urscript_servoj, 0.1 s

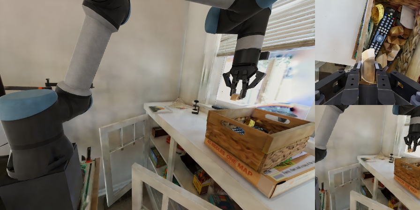R joints -205 -63 71 -99 -92 -35, 676 -170 253, 1 -4 -100, 17 -98 4, 21. Camera 213 -420 303, 40 87 -27, 91 -40 6
servoj([-3.5707, -1.1017, 1.2306, -1.7200, -1.5997, -0.6032])
rq_move(193)

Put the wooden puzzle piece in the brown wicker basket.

servoj([-3.6266, -1.0216, 1.1143, -1.6873, -1.6118, -0.4861])
rq_move(255)
